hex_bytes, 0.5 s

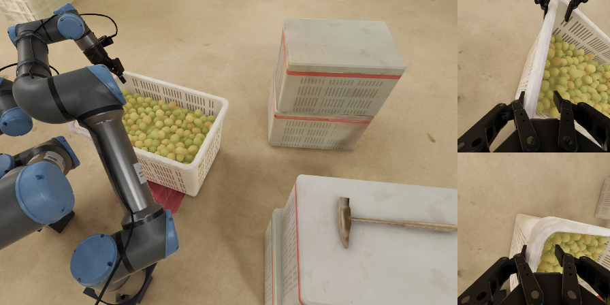R -472 793 919, 38 90 -20, 91 -41 -8, 57. L -554 787 709, 40 84 37, 91 -40 -8, 57. Camera 1073, 0 82 57, 100 0 0

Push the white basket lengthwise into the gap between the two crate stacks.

7F680C8028008008005B37FB80E7FC8008008005BB
